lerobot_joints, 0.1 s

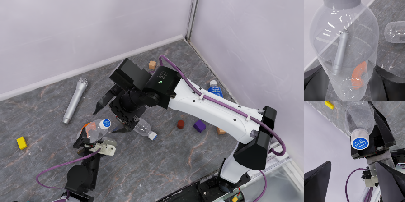R joints 37 96 99 -59 -11 97, 298 6 278, 33 49 -81, -74 -40 -55, 72. L joints -44 99 23 77 -16 37, 342 71 146, 89 -46 2, -36 -72 -59, 55. Camera -3 -2 848, 46 -21 -86, -42 -91 0
{"right_j1.pos": 37.2, "right_j2.pos": 95.5, "right_j3.pos": 98.9, "right_j4.pos": -58.5, "right_j5.pos": -10.8, "right_j6.pos": 97.4, "right_grip.pos": 85, "left_j1.pos": -43.7, "left_j2.pos": 99.2, "left_j3.pos": 23.0, "left_j4.pos": 77.4, "left_j5.pos": -16.2, "left_j6.pos": 36.9, "left_grip.pos": 65}

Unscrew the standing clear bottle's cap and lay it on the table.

{"right_j1.pos": 37.3, "right_j2.pos": 96.3, "right_j3.pos": 97.5, "right_j4.pos": -58.4, "right_j5.pos": -10.8, "right_j6.pos": 98.0, "right_grip.pos": 85, "left_j1.pos": -43.8, "left_j2.pos": 98.1, "left_j3.pos": 22.9, "left_j4.pos": 78.5, "left_j5.pos": -16.7, "left_j6.pos": 36.9, "left_grip.pos": 58}
